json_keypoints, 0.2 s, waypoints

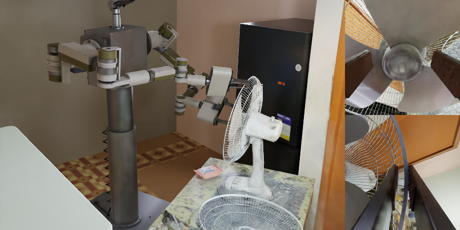R 650 109 567, 77 63 -11, 35 -28 90, 12. L 587 153 391, 99 8 -14, -3 -74 -67, 84. Camera 1333 -1477 1042, -53 78 -34, 83 56 0
{"right": {"points": [557.9, 33.7, 579.7, 644.6, 113.7, 552.4, 655.9, 104.8, 581.4]}, "left": {"points": [468.9, 143.8, 407.6, 585.6, 114.8, 356.3, 589.1, 192.0, 425.7]}}

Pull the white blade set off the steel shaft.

{"right": {"points": [557.9, 33.5, 579.7, 646.7, 111.8, 557.9, 653.7, 106.2, 575.8]}, "left": {"points": [476.0, 144.9, 406.6, 592.7, 115.7, 355.3, 596.2, 193.2, 424.6]}}
